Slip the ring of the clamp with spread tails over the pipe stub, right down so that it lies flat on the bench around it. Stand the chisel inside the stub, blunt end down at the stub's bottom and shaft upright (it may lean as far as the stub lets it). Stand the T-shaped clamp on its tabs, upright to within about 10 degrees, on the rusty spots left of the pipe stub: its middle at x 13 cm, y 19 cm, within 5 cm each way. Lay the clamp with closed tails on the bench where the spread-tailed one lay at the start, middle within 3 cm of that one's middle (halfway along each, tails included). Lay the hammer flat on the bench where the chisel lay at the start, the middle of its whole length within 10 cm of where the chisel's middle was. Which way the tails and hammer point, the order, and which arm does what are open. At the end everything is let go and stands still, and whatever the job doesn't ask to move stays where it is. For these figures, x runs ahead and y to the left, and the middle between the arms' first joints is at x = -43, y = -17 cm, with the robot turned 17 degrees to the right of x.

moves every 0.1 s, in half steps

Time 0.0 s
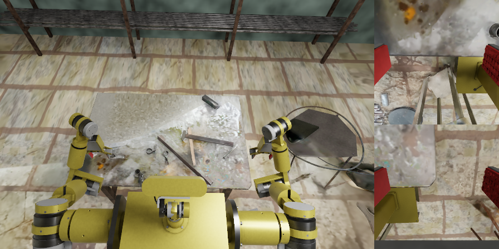C556 R606787389501600504600499496085e615759343 L388790390501600499600499499084e375760346

L507502504e502500501
R499498502 L524510516498498499500e508496506
R497498503 L553520530497498497500e519492513
R499498502 L579528541496498495500e527490519
L604536546494496495500e537486524
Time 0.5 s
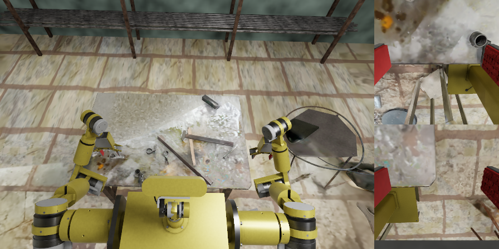C556 R606788389501600503600499496084e615759343 L404795397505600497600495500084e381759349

L623544546494496495500e544480528
L634550543494496495500e551478528
L639556537493492498500e556474531
L639560531494490502500e559468530
L633560524497490503500e561466527
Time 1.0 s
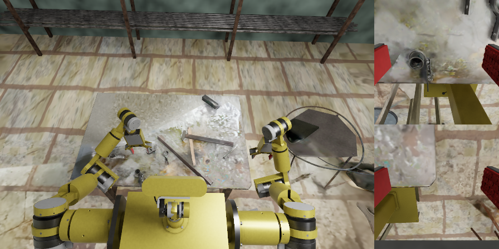C556 R606787389501600504600499496084e615759343 L442810407510599493599491507084e395752356

L622560521499488504500e560466524
L604560518502486506500e556464520
L583556519504486507500e553466517
L565550520507486508500e550466512
L548542521507488508500e543470510
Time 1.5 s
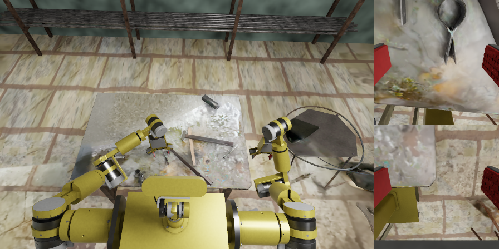C556 R606787389501600504600499496084e615759343 L469824412506600497598494519084e410743361

L531532520506490506500e536474508
L518522518506490505500e522482504
L504514513503494503500e511490503
L496506507e502496501
L491504505
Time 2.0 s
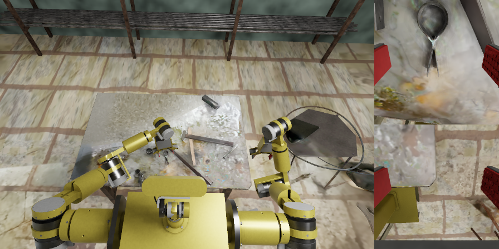C556 R606787389501600504600499496084e615759343 L474828414505600500597495523084e415739362

L489504504
L489504504
L490502503
L491502505
L494502502
L496502501
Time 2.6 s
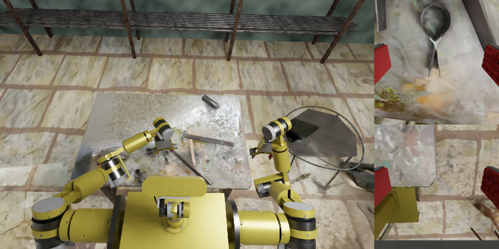C556 R606787389501600504600499496084e615759343 L473828414504600500597496523084e415739362

hold
hold
hold
L500510494502500501460
L502520487502502501460
L501526483500504500460
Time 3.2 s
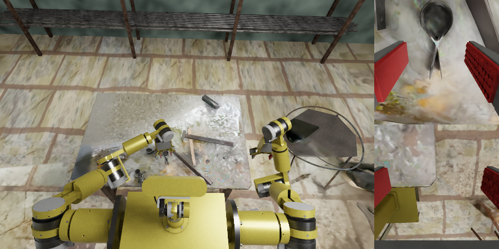C556 R606787389501600504600499496084e615759343 L473830413504600501597496523047e415741361

L501516491500502500471
L501516496500500500491
L501520496
L499522496e511516488
L500522500e513514488
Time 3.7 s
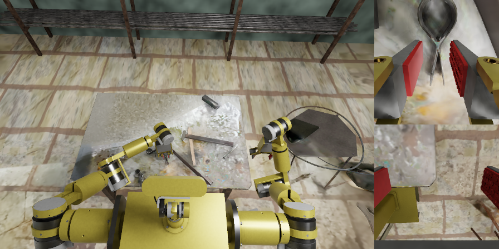C556 R606787389501600504600499496084e615759343 L473835412504600502597496522027e415744359

L503522497
L502520499
L500516500
L500512500
L500506500500502500472
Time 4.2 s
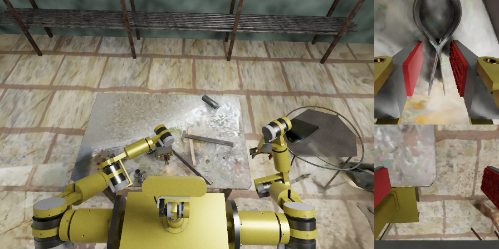C556 R606787389501600504600499496084e615759343 L473839412504600502597496522022e416745358

L500502500501500502472
L500502500500500500483
L502500499500500500490
L500500500500500500490
L500500500500500500490
L500488500
L500476500
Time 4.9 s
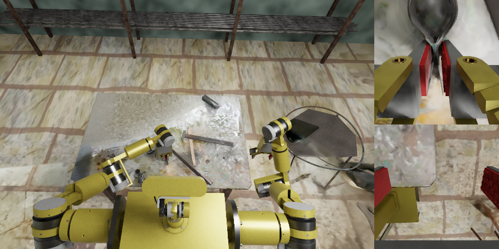C556 R606787389501600504600499496084e615759343 L473838412503600501598497522010e417745358

L500472500
L500472500
L501476502
L501476502
L500472500
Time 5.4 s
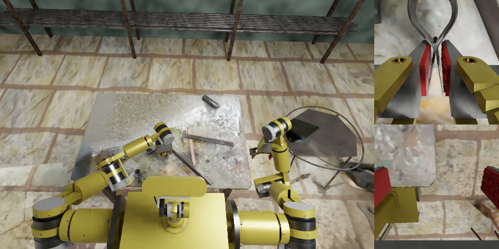C556 R606787389501600504600499496084e615759343 L473832411503600501598497522010e415744359

L500470500
L501472502
L501476502
L501486502
hold
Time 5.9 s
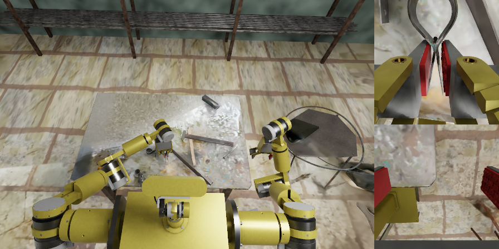C556 R606787389501600504600499496084e615759343 L473826412503600501598497522010e415743360

hold
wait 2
L499500498e498502499
L495502497500506500490e494504500
L490504495500514500490e489510497
L483506493500518500490e484514496
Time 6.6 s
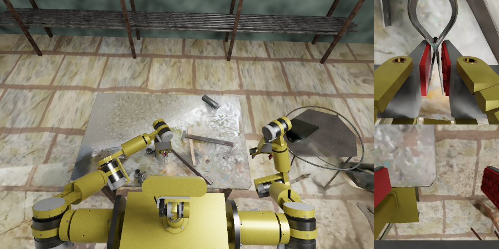C556 R606787389501600504600499496084e615759343 L472826411503600501599496515010e413744360

L478506490499522498490e477518494
L474506489498528499490e475520493
L469508487498532501490e472520492
L464508484500536500490e465524490
L459508483500540500490e460528487
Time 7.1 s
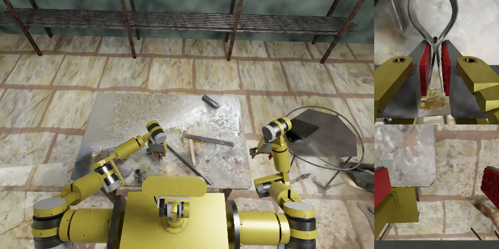C556 R606787389501600504600499496084e615759343 L464828408504600500599496483010e405749358

L456508480500542500490e460528485
L454506479502542499490e455530482
L451506477500544500490e454528481
L449506476500548500490e454526481
L446504475502546499490e451526477
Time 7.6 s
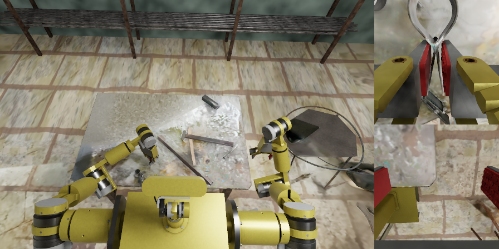C556 R606787389501600504600499496084e615759343 L452829402504600499582496443010e394756353

L444502473502546499490e453526475
L443502471501548502490e455522476
L446500473501546502490e457520476
L448498474502544501490e457518476
L448496472502544501490e456516474
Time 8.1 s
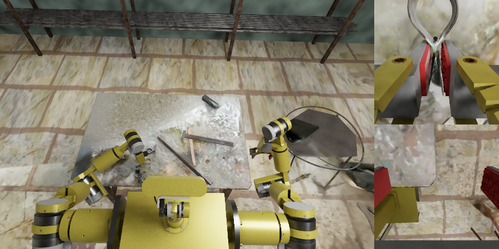C556 R606787389501600504600499496084e615759343 L437828395503600499548498412010e382762347

L449496472501540502490e461514476
L454496474501536502490e466512477
L459496477501534502490e468510478
L464494480501530502490e471506482
L469494482501526502490e474506485
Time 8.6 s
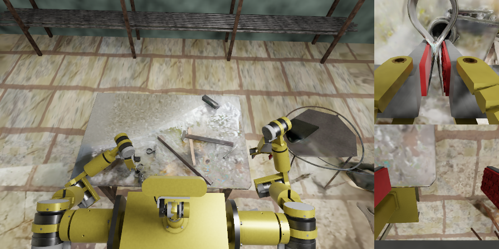C556 R606787389501600504600499496084e615759343 L426827389501600500517499401010e374765342

L475496487501520502490e479504486
L482498489500514500490e484504488
L489498493500508500490e491504492
L497500497e497502497
hold
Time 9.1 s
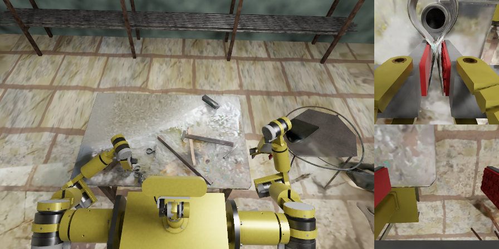C556 R606787389501600504600499496084e615759343 L423826387500600500508500400010e371765340

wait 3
L499502498
L499504498
L499506498
L499506498
L499504498
L500504500
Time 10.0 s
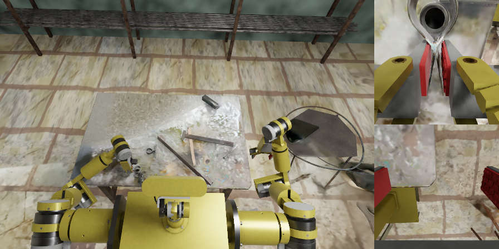C556 R606787389501600504600500496084e615759343 L423827387501600500508500400010e371766339

L498504501
L498504499
L498506499
L498504501
L498504501
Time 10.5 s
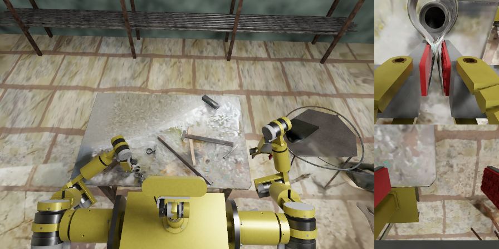C556 R606787389501600504600500496084e615759343 L423828387501600500508500400010e371766339

L498504501
L498504499
L498506499
L498504501
hold
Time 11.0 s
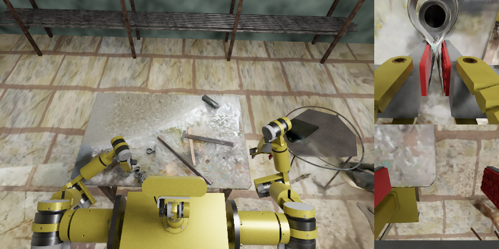C556 R606787389501600504600500496084e615759343 L422829387501600500508500400010e370766338

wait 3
L499502498
L499504498
L499506498
L498506501
L498504501
L500504500
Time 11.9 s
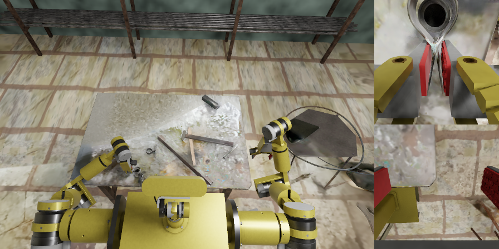C556 R606787389501600504600500496084e615759343 L422830387501600500508500400010e370766338

L498504499
L498504499
L498504501
L498504501
L498506499
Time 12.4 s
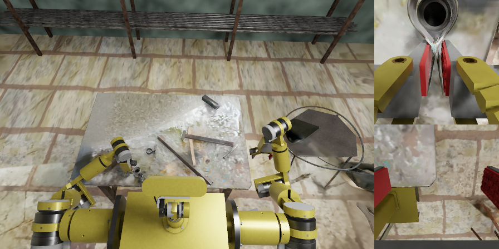C556 R606787389501600504600500496084e615759343 L422831387501600500508500400010e370766337

L498504499
hold
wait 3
L501502502
L499506502
L500506500
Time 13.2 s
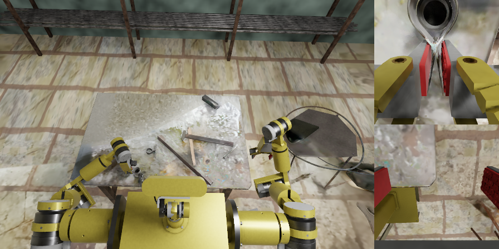C556 R606787389501600504600500496084e615759343 L421832387501600500508500400010e369767337

L500508500
L500512500
L500514500
L500518500
L500520500
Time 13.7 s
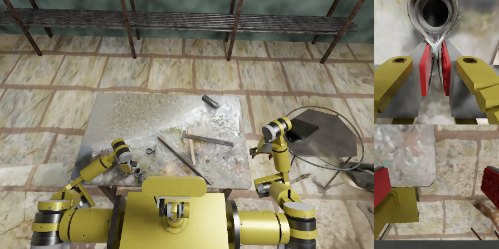C556 R606787389501600504600500496084e615759343 L422836387501600500508500400010e369767336

L500520500
L498520501
L500516500
L500510500
L500506500500500500516
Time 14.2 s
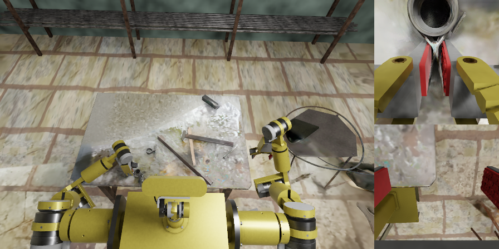C556 R606787389501600504600500496084e615759343 L421840387501600500508500400010e369768335

L498502501500500500516
L498500501500500500515
L500500500500500500506
hold
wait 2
L500488500
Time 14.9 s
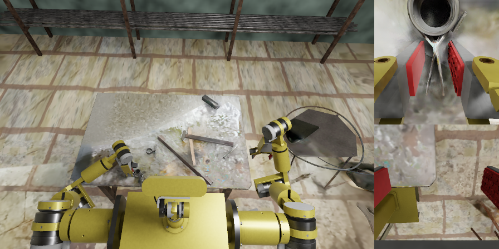C556 R606787389501600504600500496084e615759343 L421840387500600500508500400024e369768335

L500476500
L502472499
L500474500
L501474502502500499534
L501472502502500499534
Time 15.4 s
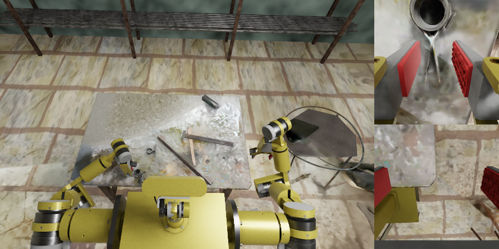C556 R606787389501600504600500496084e615759343 L421833386500600500507500400041e369767336

L500472500500500500525
L500474500500500500507
L501486502
L501496502
hold
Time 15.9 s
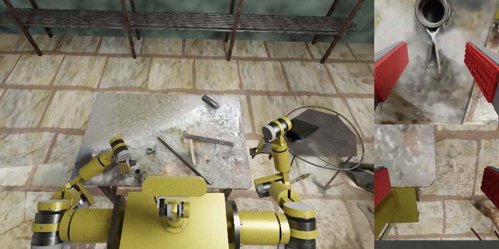C556 R606787389501600504600500496084e615759343 L421829386500600500508500400057e369765338

hold
L486502515e497494505
L447504554499500504500e488482516
L401504593500498506500e479466527
L372498614501494502500e472458532
L366490608499492498500e471456530
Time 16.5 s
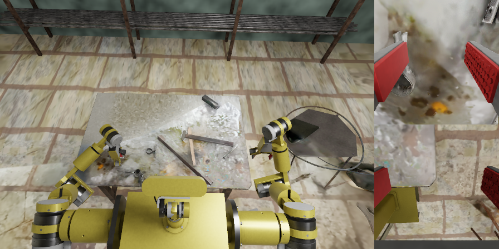C556 R606787389501600504600500496084e615759343 L400830406499600500508500400057e365760343

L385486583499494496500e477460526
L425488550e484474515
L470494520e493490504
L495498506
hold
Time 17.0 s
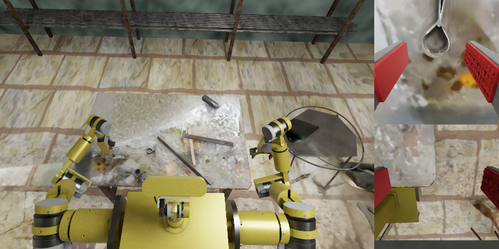C556 R606787389501600504600500496084e615759343 L387828415500600499510499401057e362754346

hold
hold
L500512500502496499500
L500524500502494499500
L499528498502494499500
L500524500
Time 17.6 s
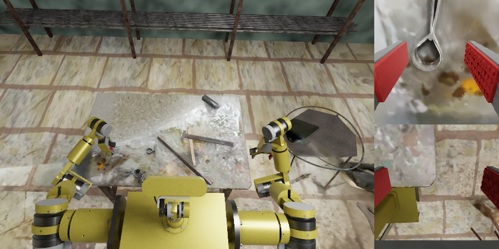C556 R606787389501600504600500496084e615759343 L387832416501600501514501401057e362756345

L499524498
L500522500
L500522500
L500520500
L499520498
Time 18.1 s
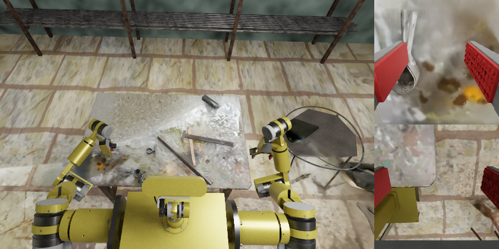C556 R606787389501600504600500496084e615759343 L387836417501600502514502401057e363757344

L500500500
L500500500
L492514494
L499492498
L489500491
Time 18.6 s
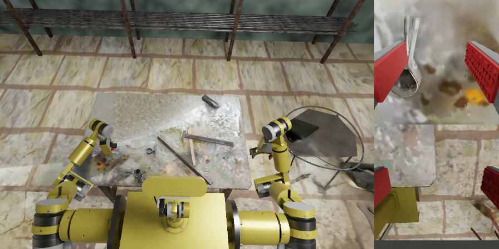C556 R606787389501600504600500496084e615759343 L387836416501600501514501401058e363757344

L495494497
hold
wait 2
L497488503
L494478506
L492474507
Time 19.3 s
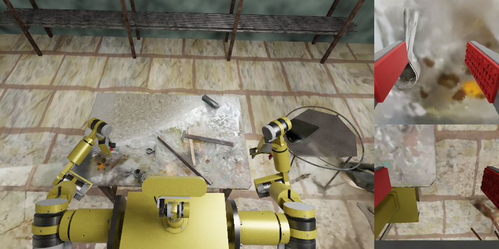C556 R606787389501600504600500496084e615759343 L386833416501600501514500401058e362756345

L495484504
L490494509500502500500
L483498512500504500500
L483498512
L485498511500502500500
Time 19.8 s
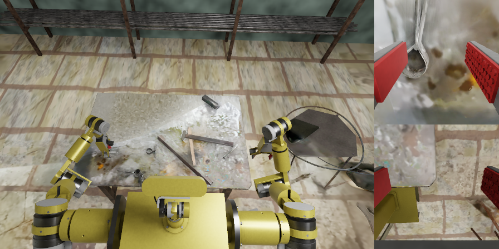C556 R606787389501600504600500496084e615759343 L383831419501600501512501401058e361754346

L486498510
L486498510
L488498510500502500500
L490500507
L490500507
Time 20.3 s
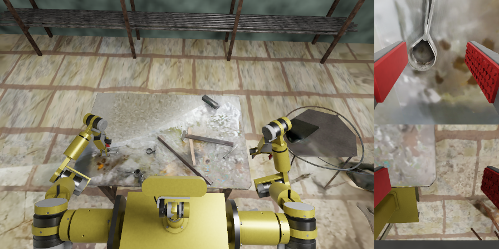C556 R606787389501600504600500496084e615759343 L380831421501600501510501401058e361752348

L495500504
L495498504
L493498504500502500500
L493498504
L495500504
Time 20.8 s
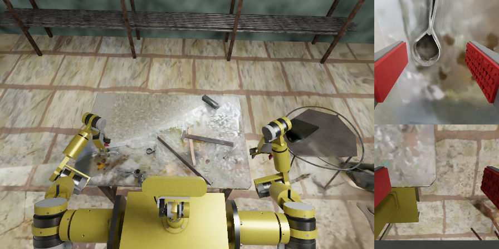C556 R606787389501600504600500496084e615759343 L378831422501600501510501400058e360751348

L495500504
L493500504
L495500504
L497500503498502501500
L497500503
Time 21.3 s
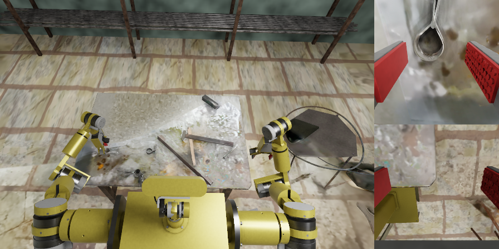C556 R606787389501600504600500496084e615759343 L376831423500600500509500400058e360749349

L497498503
L497500503
L497500503
L497500503
L497500503
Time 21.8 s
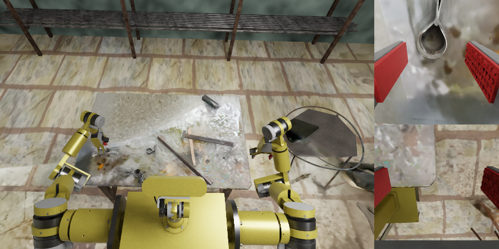C556 R606787389501600504600500496084e615759343 L376831424500600500509500400058e360749350

L497498503
L495498504
L496500501
hold
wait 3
L503512503
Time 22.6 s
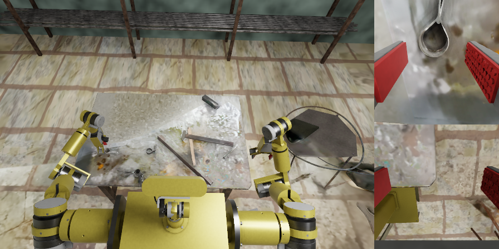C556 R606787389501600504600500496084e615759343 L375831425501600500509500400058e361748350

L506522506
L506520505500498500500
L502520501
L502522499
L499524498
